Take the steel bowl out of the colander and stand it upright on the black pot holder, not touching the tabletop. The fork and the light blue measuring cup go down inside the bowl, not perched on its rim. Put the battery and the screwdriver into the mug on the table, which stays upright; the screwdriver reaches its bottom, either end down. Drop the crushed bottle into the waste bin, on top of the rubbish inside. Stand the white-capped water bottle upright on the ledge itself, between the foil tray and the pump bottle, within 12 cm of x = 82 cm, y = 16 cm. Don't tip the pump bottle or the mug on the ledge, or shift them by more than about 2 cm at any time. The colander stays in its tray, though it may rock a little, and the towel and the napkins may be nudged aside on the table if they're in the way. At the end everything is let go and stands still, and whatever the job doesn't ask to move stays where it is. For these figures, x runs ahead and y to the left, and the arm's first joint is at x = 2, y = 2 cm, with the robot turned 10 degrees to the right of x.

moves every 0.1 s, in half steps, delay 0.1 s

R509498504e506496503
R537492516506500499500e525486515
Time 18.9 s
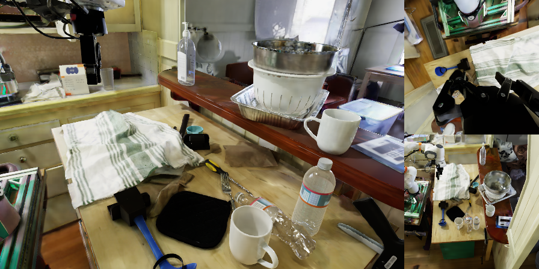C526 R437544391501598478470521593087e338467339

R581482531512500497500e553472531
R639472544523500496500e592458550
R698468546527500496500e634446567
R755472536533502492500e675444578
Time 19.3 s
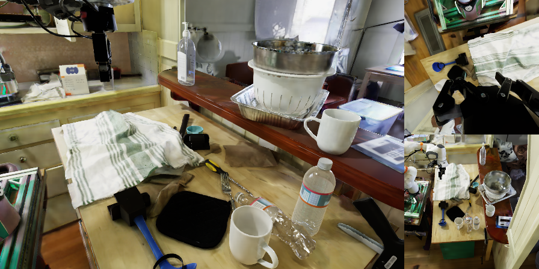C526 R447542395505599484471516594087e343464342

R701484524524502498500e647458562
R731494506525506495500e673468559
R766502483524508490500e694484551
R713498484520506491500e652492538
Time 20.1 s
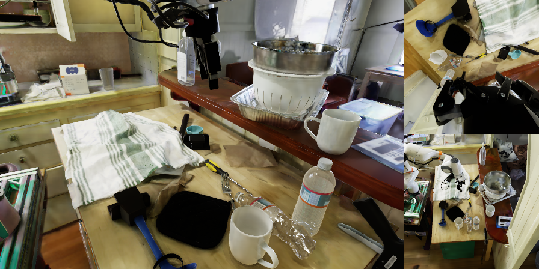C526 R513542388519598505480499598087e385459353

R731550376506510478500e667554497
R678534405506508483500e629546494
R677546383503508482500e630556484
R662546380502508483500e618560480
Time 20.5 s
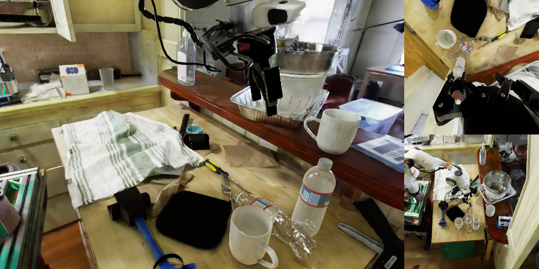C526 R541549370528596505486499599087e406464353

R646542382501508481500e605560478
R614534406501506486500e584550481
R574520445501502490500e553534488
R544502481501498495500
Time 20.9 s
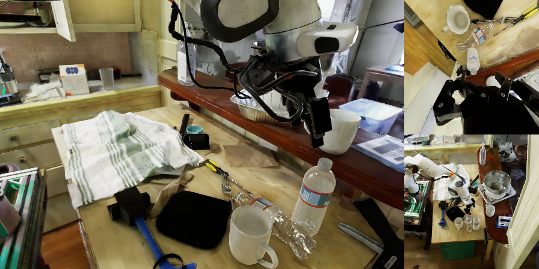C526 R559556353535594503492500600087e419471351

R525490499
R516486504
R511490503
R509494504
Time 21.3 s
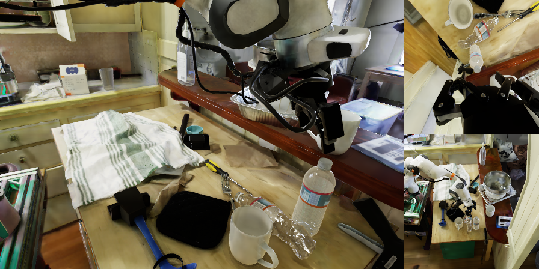C526 R562556351536593503492500600087e422473350

R508496502
R505500501
hold
hold
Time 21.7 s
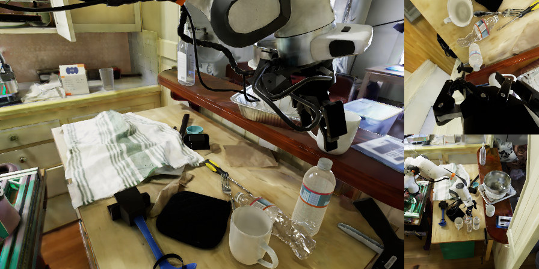C526 R563556352537593504490500600087e422473350

hold
hold
hold
hold
R508516498500500500481
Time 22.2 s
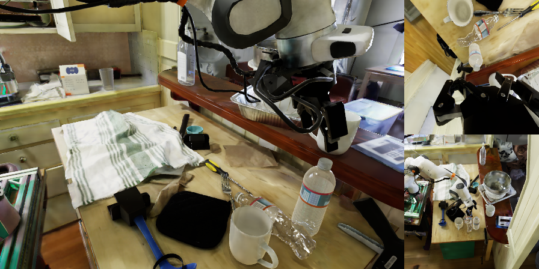C526 R564556352537593504490500600087e422473350

R519534496500500500481
R527548496500500500470
R535556493499500498479
R537554497499500498488
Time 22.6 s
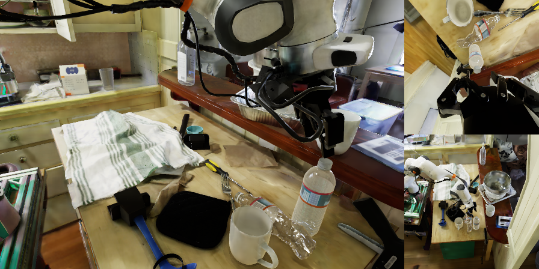C526 R565560352536593504490500600061e424475350

R536548498
R532542500
R531536501
R523524500
